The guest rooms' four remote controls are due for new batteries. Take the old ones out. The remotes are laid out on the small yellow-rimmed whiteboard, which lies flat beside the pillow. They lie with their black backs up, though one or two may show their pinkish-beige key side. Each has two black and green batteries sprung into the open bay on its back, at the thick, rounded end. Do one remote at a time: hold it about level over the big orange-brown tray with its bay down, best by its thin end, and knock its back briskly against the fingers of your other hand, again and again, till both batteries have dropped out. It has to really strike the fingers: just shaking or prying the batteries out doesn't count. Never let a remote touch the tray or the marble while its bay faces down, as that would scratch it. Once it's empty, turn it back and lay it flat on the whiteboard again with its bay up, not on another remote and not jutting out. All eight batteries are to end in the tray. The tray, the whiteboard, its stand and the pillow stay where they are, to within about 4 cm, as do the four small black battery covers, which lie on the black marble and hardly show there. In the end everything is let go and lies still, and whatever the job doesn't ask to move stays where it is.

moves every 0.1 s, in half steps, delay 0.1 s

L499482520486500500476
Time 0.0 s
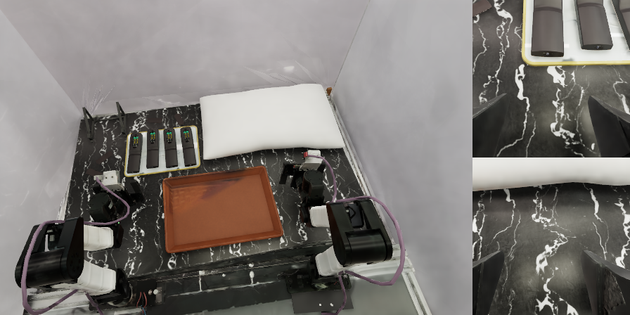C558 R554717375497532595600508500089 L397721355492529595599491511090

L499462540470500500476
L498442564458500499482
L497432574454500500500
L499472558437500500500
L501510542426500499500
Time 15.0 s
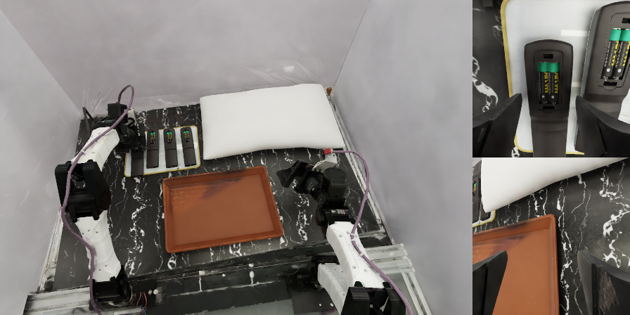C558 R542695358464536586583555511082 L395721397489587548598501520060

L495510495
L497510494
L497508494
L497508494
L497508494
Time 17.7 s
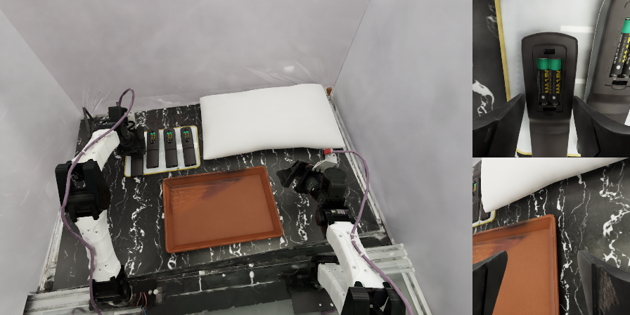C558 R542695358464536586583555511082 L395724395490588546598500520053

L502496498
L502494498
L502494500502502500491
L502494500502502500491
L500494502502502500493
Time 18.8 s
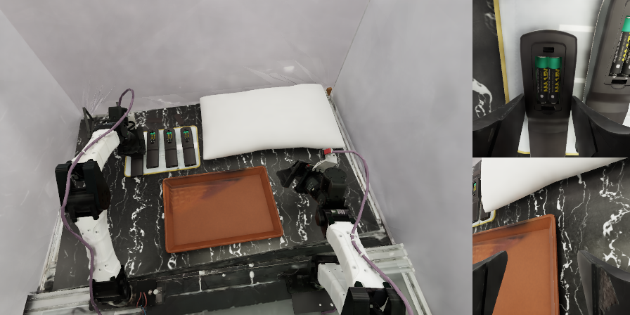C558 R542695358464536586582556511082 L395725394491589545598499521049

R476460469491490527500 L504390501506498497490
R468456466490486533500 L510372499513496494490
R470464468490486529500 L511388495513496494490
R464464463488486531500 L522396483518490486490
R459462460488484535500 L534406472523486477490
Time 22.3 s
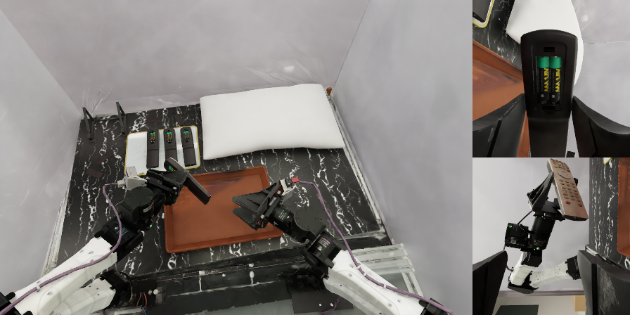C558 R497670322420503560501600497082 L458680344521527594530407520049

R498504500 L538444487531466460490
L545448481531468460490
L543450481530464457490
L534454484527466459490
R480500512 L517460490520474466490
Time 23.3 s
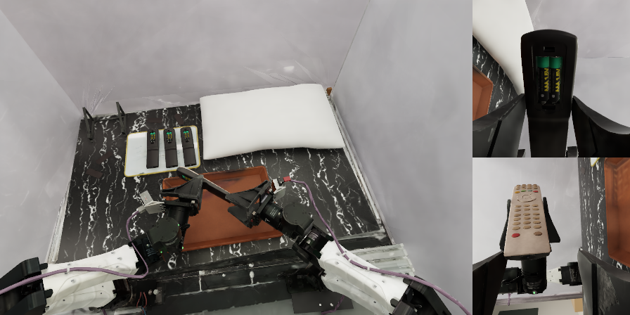C558 R492677326420508560505600493082 L471672336507503600504400502049

R469460524509500507500 L506488503503498492490
R473464521509500507500 L504490502503498494490
R480466514507500507500 L504490501
R480466514507500505500 L504490501
R480468512505500505500 L506490501
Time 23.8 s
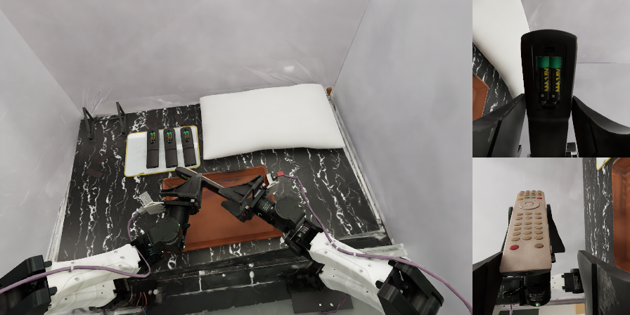C558 R487675329420506560503600494082 L471672337504501600500400501049

R480470514506500503500 L506494501
R480474516 L506494499
R482474512 L506496499
R485476508 L504498499
R489478505 L504500499
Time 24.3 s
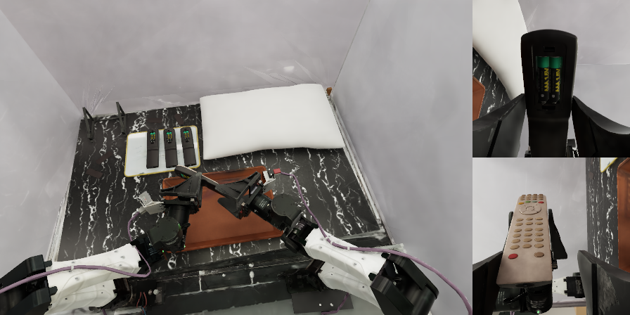C558 R485674331421505561502600495082 L471671338503500600499400500049

R492480503
R492480503
R492482503
R492482503
R494484503
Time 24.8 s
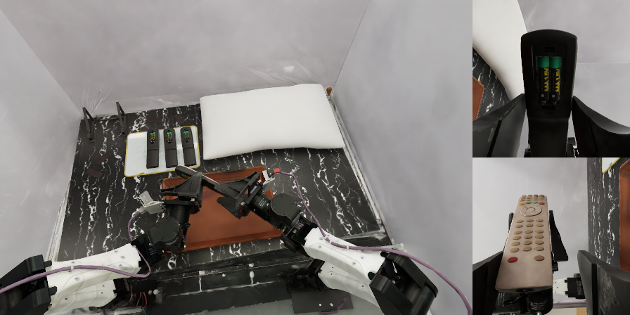C558 R485673332421504561502600495082 L471670337504500600499400500049

R496488501 L496504501
L496504501
R500504500 L496504501
R502506500 L496504501
L496504501
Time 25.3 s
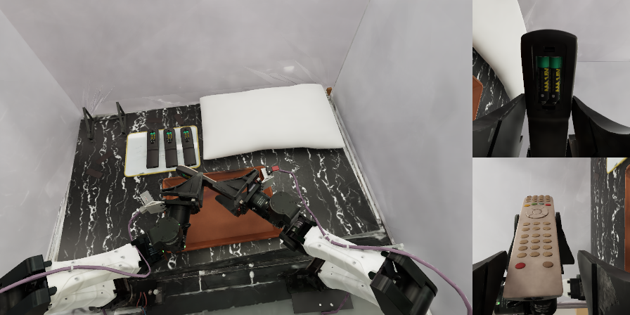C558 R484671332420503560501600496082 L472670337505500600498400500049

L496504501
L496504501
L498504500
L498504500
hold
hold
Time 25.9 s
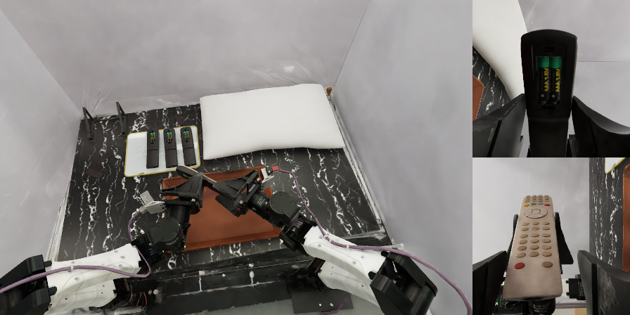C558 R484671332420504560502600497082 L472670337505500600499400500049

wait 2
R501492496
R502482496
R502482496
R502482498
R500486498
R500492498
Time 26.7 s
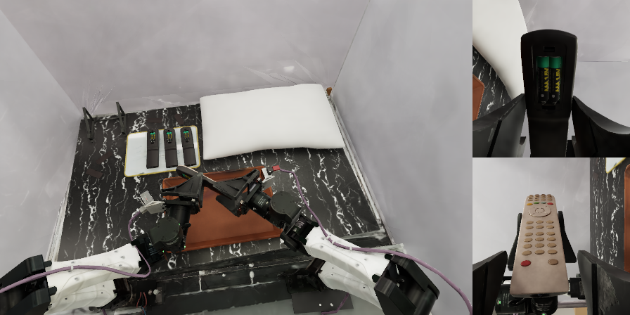C558 R484670332420504560502600496082 L472670337505501600499400501049

R500492498
R500490498
R498488500
R498490500
R500492500
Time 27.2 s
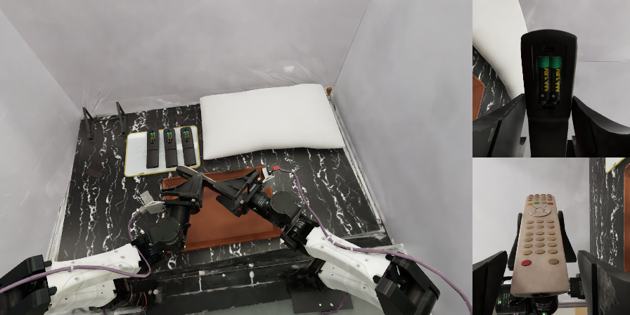C558 R484670332420504560502600496082 L472670337505501600499400501049

hold
hold
hold
hold
hold
R500502500500500500460
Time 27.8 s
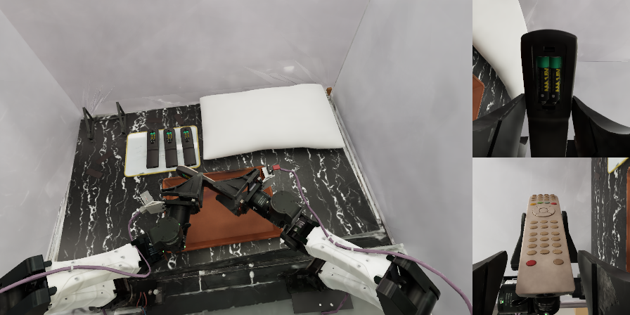C558 R484669332420503560502600497082 L472670337505501600499400501049

R500502500500500500460
R500502500500500500460
R500500500500500502460
R500500500500500502460
R500500500500500502460
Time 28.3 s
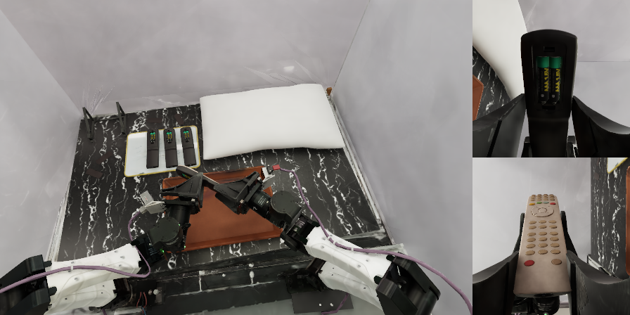C558 R484669332420504560502600497048 L472670337505500600499400500049

L500502500500500502524
L500502500500500502524
L500502500500500502523
L500504500
L500506500
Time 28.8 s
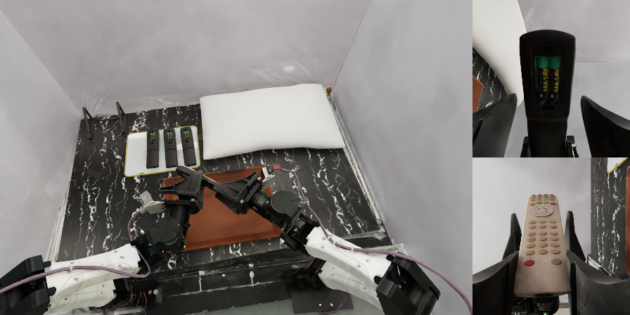C558 R484669332420504560502600497048 L472670337505500600498400500072

L500504500
L500504500
L500504470
L497504441
L493504429
R500506500 L486502424
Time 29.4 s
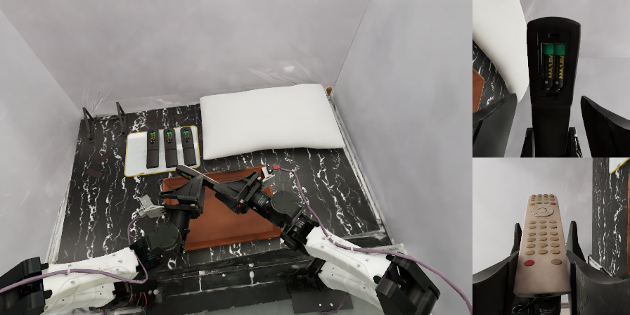C558 R484668332420503560501600497048 L473670332508500600498400500072

R500506500 L479506425498490504500
R500504500527500477490 L485540458497498506500
R500500500556500457490 L493568495497506508500
R500498500554500456490 L491568521497502506500
R500492500563500452490 L504566529500510502500
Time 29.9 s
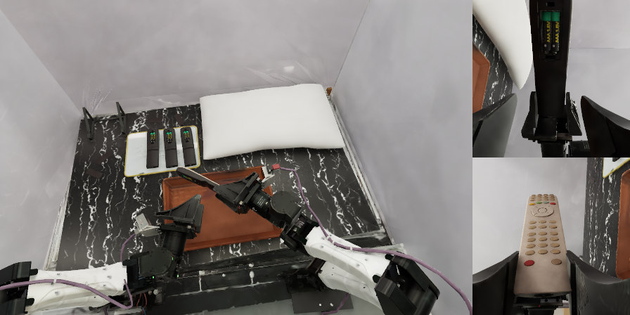C558 R484671332420504560510599506048 L471674321510500599499400500072

R500480500569500450490 L523558525501522494500
R500472502573498451490 L521560529503526492500
R500470500586500442490 L524558529503528492460
R501472504597500434490 L531544524505530489460
R501476504606502425490 L530518516506526485460
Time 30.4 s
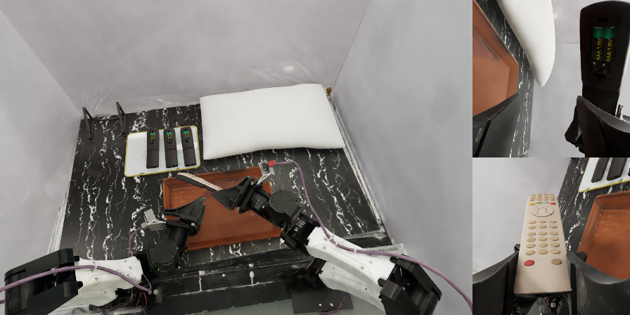C558 R484672331420505559536584541048 L471692327518505598506400504049

R503474508613502422490 L523498507508520485466
R507476511615504420490 L518476500508514483470
R510474513615506418490 L512474500508508487486
R504464486590508443490 L506484503505504493500
R495452459565510468490 L501492504
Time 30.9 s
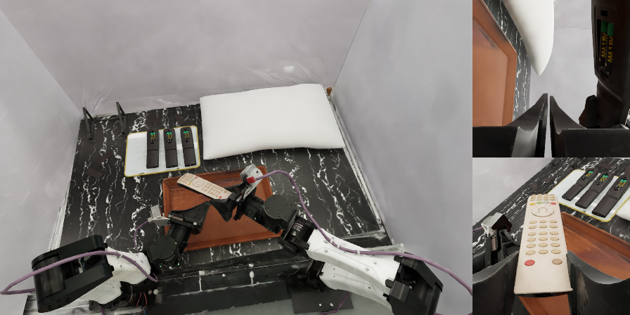C558 R482673328418505558557525578048 L475695328528502596501400502000

R496448455540510489490 L499496506
R504476472528512502490 L499500506
R512510498521516507490 L499500504
R515548510514516504490 L500482502
R511572509508512499490 L500462500
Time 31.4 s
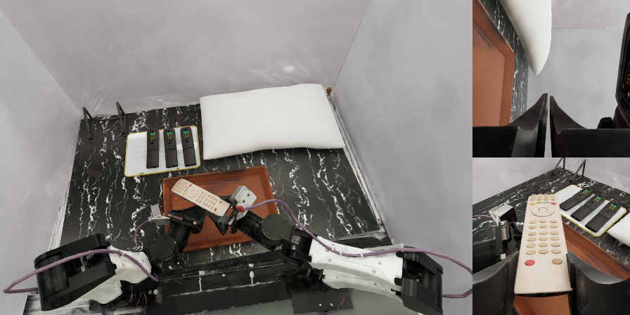C558 R480672320418498557557504582048 L475694328528501596499400501000

R503572506504508497490 L500446500
R503542506506506501490 L502450502
R503490504508504503490 L507486505
R506462503506504499490 L511510507
R506434503506504497490 L511530507
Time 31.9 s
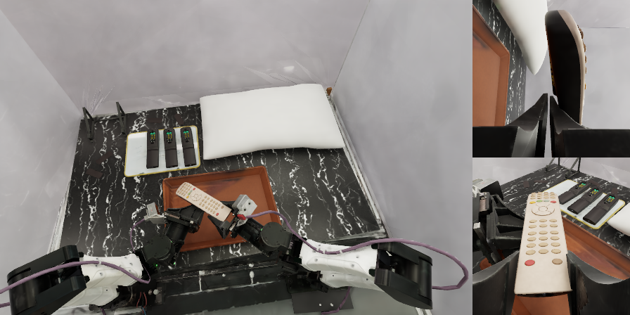C558 R480681320420496559559503580048 L474690328528502596501400502000

R504424502508504501490 L507522505
R499462504506504501490 L504484502505500493500
R501526504503504494490 L498448500505500491500
R501580504498504486490 L498428500505500491500
R504578502498504486490 L500440502503498494500
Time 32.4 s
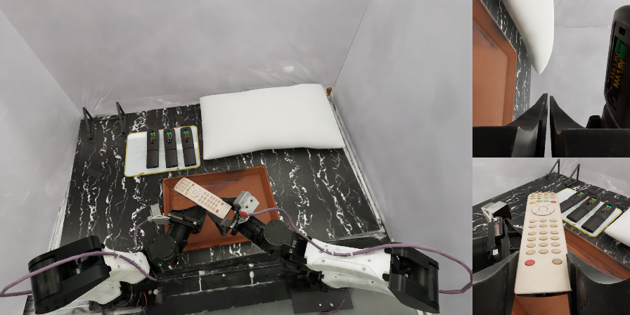C558 R480677320420494559559503580048 L474693328529501596500400501000

R504512502503504494490 L505488505
R504458502504504499490 L511516507
R504430501506504499490 L511532507
R502420502508504503490 L507524505
R500462502506504501490 L504484501505500493500
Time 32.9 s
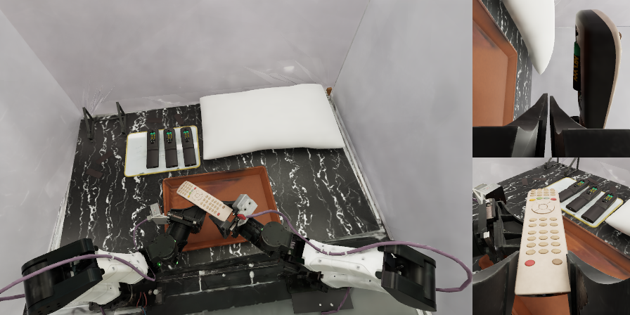C558 R481678320420495560560503580048 L475695328528504596504400503000

R499528504501502492490 L498446498505500489500
R502580502498502486490 L498428498505500491500
R502580502498502486490 L500442500
R502516500503502494490 L505490505
R502454500506502501490 L511520507
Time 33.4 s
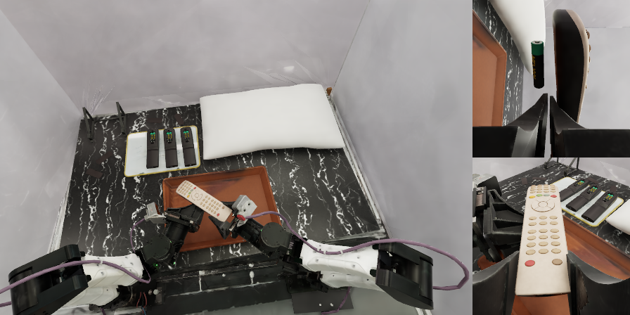C558 R481682321420496560560503580048 L473689328529500596499400501000

R504424501506502501490 L511532507
R502416502508502503490 L507524505
R498462504506502501490 L502484502505500491500
R498530504501502492490 L498448500505500489500
R500586502496502483490 L498430500505500491500
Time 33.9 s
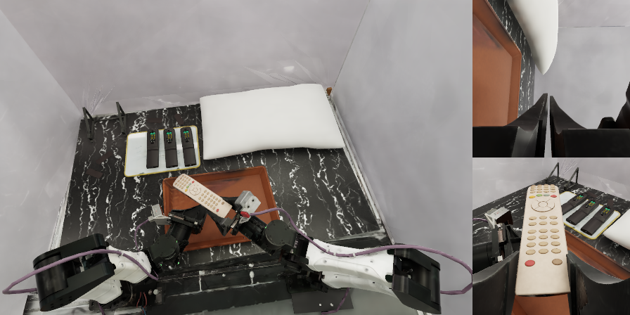C558 R481673320420491560560504580048 L475696328529503596503400503000

R502582502498502486490 L500440500503498494500
R502514500503502494490 L506486503
R502452500506502503490 L509520507
R502426500506502503490 L511532505
R500412502507502505490 L507526505
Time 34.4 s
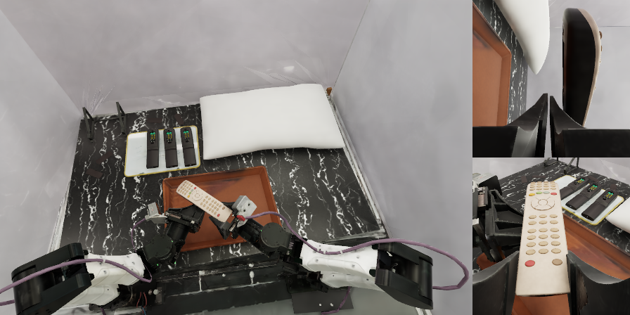C558 R481682320420497560560502580048 L474692328529503596502400502000

R502424518504502501490 L504502501503500490500
R508456531501502490490 L500484498505500489500
R509482537498502484490 L500478498505500491500
R509490527498500486490 L498486500503500494500
R502486516497496490490 L498494500
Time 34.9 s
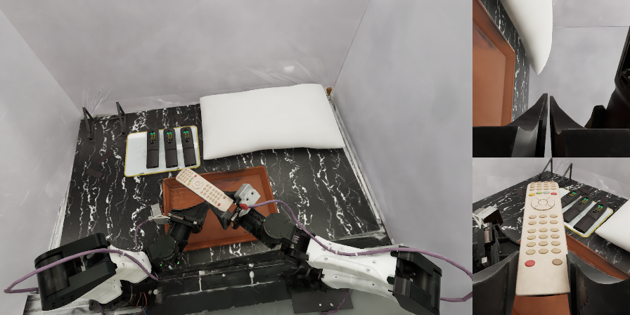C558 R482672325422495562562503578048 L475694329529501596500400501000

R500482512497494492490
R502474514499496494490
R502470516
R502472514499498496490
R502472514
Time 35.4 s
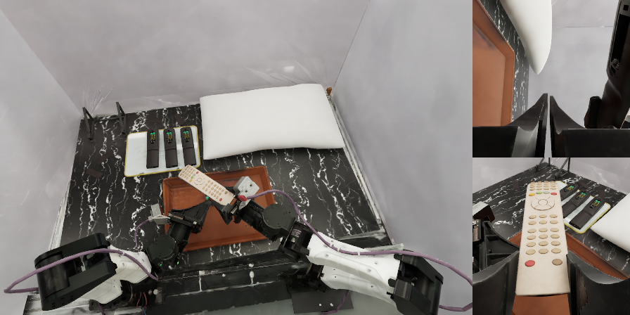C558 R483673328421501561561501579048 L475694329529501596500400501000

R502472514
R501474508
R498480504
R498480502
R498478502
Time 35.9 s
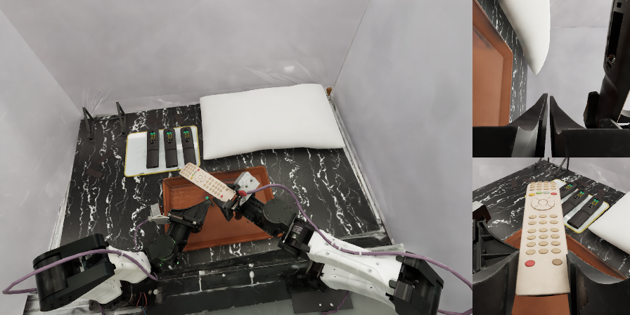C558 R484672330421502561561501579048 L475694329529500596499400501000

R498478504
R498478504
R499478504
R500486502
hold
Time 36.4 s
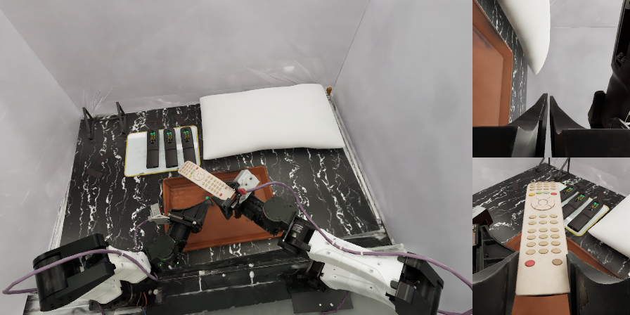C558 R483669331421501561561501579048 L475694329529500596499400501000

hold
hold
hold
hold
hold
